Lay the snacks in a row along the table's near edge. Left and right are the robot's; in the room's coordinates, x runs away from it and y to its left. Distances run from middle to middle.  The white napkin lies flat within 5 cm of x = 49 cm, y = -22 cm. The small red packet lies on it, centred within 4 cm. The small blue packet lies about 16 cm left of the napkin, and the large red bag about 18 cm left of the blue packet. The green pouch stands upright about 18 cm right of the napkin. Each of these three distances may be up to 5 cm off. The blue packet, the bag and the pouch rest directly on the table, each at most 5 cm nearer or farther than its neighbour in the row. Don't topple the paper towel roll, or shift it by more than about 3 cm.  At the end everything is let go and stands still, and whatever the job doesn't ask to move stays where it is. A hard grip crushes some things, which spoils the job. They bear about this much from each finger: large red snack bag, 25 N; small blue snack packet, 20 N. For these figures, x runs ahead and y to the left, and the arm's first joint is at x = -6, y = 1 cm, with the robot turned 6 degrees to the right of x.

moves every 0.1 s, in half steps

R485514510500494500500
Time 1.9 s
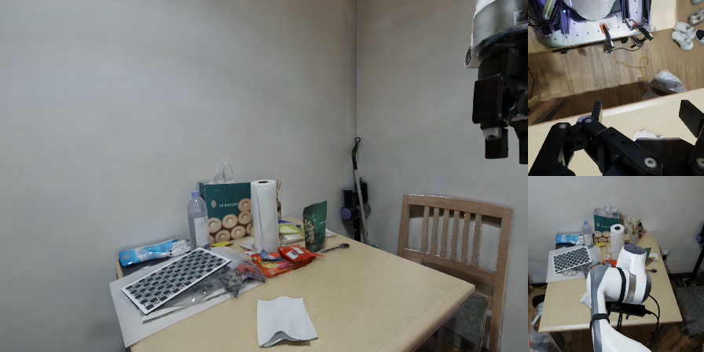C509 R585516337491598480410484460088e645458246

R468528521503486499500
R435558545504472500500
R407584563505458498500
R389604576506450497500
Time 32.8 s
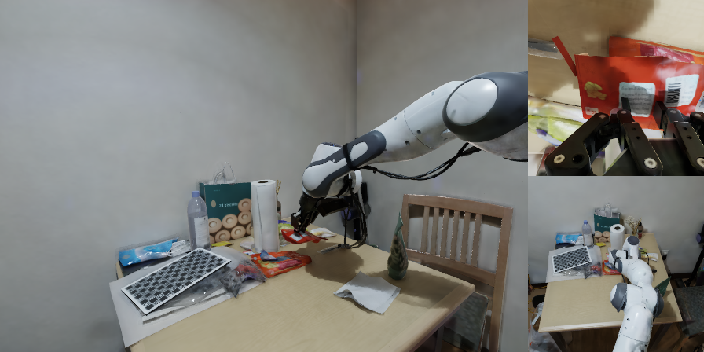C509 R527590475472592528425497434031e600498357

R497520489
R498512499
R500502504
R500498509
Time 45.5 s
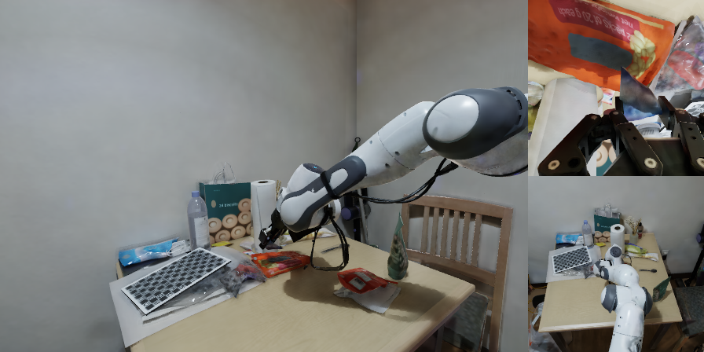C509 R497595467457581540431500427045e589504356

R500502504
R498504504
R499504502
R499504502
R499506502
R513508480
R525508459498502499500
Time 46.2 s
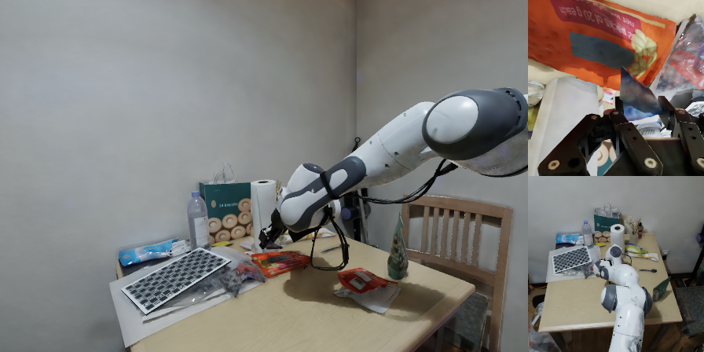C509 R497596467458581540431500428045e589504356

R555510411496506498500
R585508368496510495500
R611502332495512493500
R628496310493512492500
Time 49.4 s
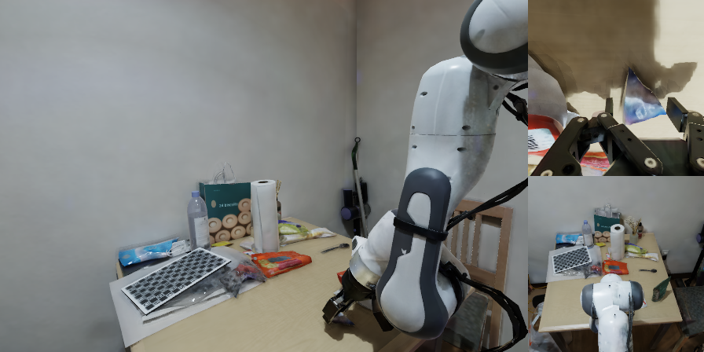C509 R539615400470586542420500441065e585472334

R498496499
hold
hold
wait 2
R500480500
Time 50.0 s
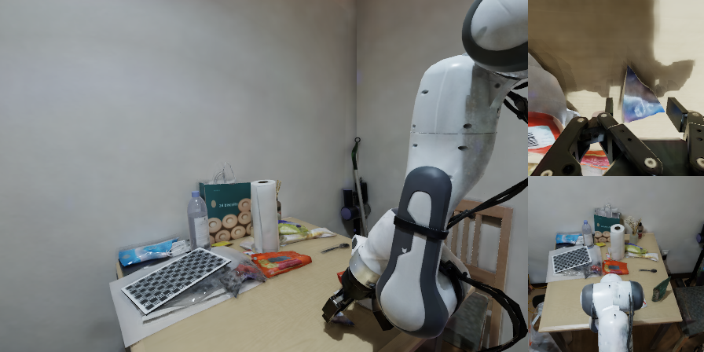C509 R539615400469585542420500441065e586471333

R500458500
R499418506
R497384510
R486392543496498498500
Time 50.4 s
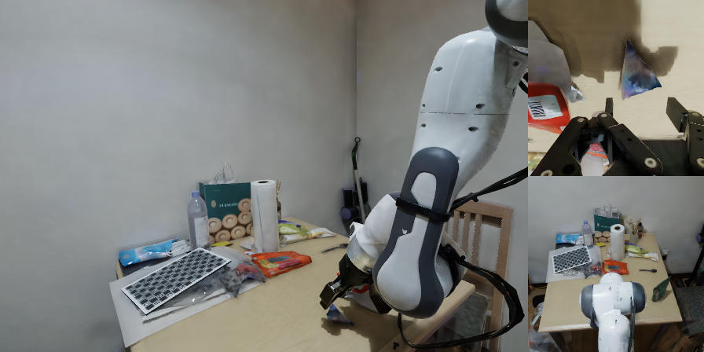C509 R538605402469585542419501441065e589466329

R475414571495498497500
R464458610495496497500
R450496643495496497500
R438524666495496497500
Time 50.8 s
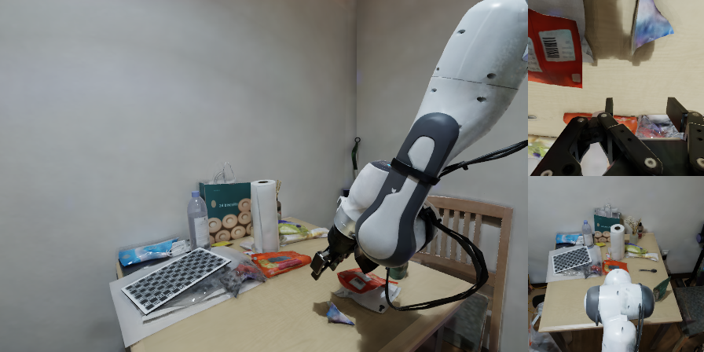C509 R534594415471587540420501440065e596462328

R428542679495494497500
R423552686496494500500
R420554691496494500500
R421556694496494498500
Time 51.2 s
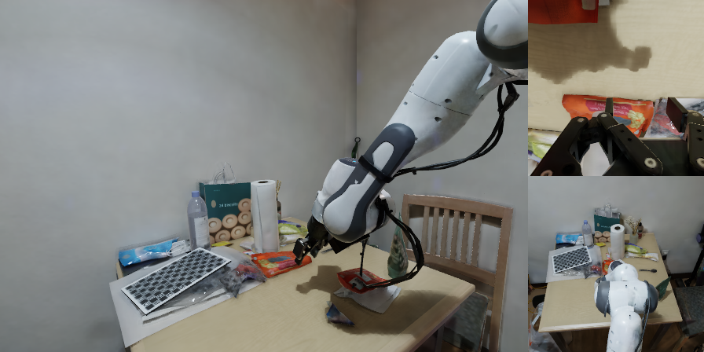C509 R525596438471588537422500438065e595474341

R422554694496494498500
R427552681498494499500
R433552666
R448550634500496500500
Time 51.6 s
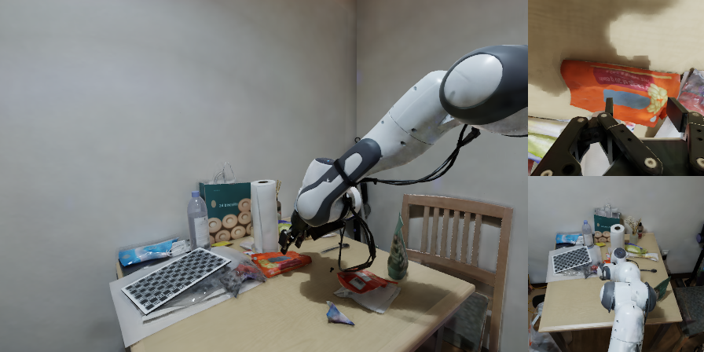C509 R517598461471589534423499436065e593491352

R460548603
R475542568
R482536542
R487530525
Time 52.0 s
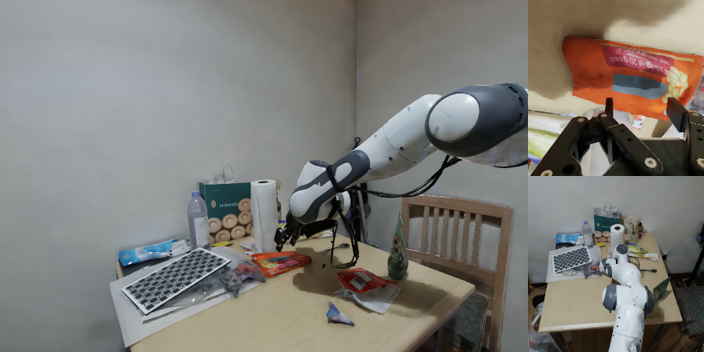C509 R514601470469589534424499435065e591502356

R490528515
R493526510
R494520511
R501512512
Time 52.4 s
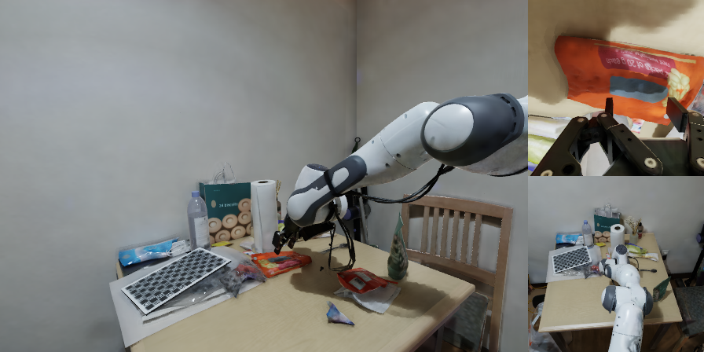C509 R512604470469589533424498435065e590506356

R503504511
R507498508
R505496503
R504496500
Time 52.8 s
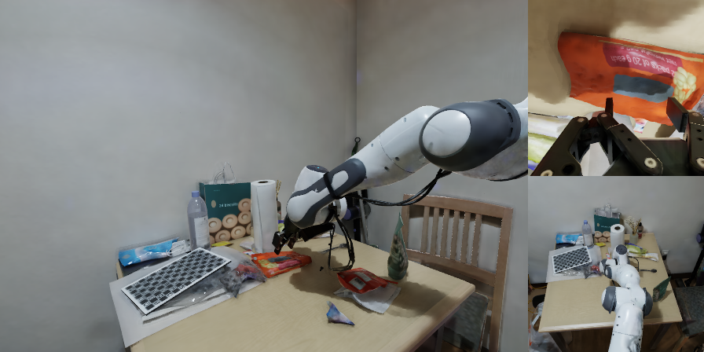C509 R512604472470589534424500435065e589508357

R502498496
R503498495
R503498495
R502498496
R502498496
R502498496
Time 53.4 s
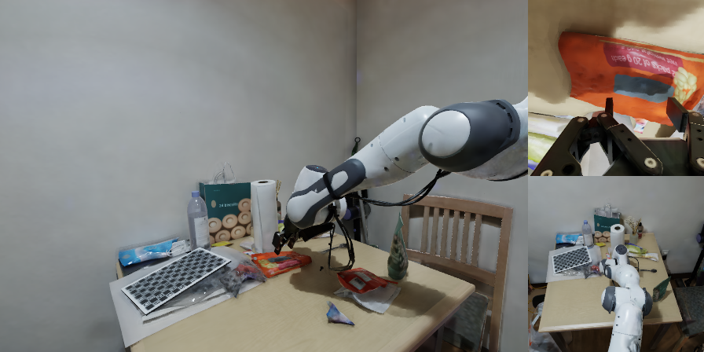C509 R512604472470589535424500435065e589508357

R502498496
R502498496
R502498496
R497510501
R494526506
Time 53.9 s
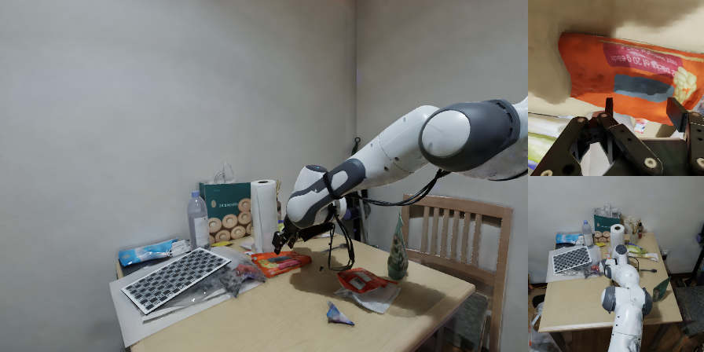C509 R512604472471589534424500435065e589508357

R488544514
R480560524
R478560529
R477554531
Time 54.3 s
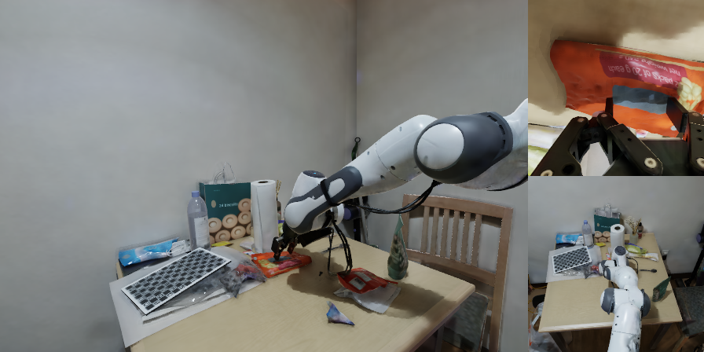C509 R511610472472590533424500435065e587513357

R482540529
R486526526
R489518524
R491514520
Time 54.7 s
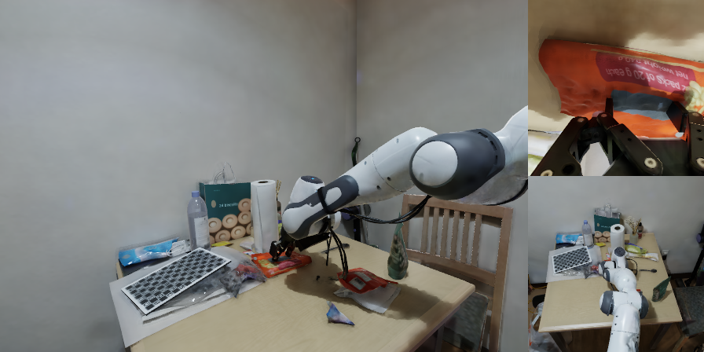C509 R510613473472590534424500435065e586519357

R492514519502500501477
R494514515502500501477
R494514515502500501481
R495512513504500502491
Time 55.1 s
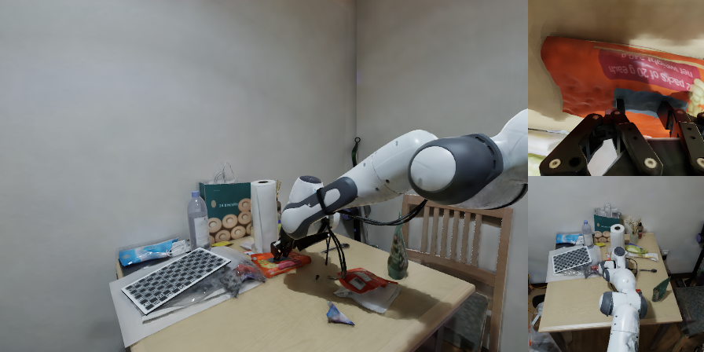C509 R509614474472590534424501435042e585520357

R496514512
R496514512
R497502510
R497490510
